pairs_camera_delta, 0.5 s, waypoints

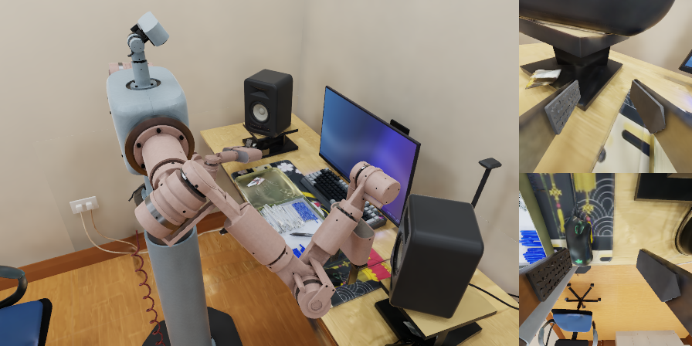R 237 271 1054, -1 84 55, 38 51 -77, 82. L 6 -104 1720, 60 -16 78, 79 19 -58, 63. Camera 953, 0 -83 -56

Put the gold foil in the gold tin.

R: position x=+2 y=-2 z=-1 | L: position x=-70 y=-43 z=+80 rotation rx=+12.6 ry=-9.2 rz=-2.4
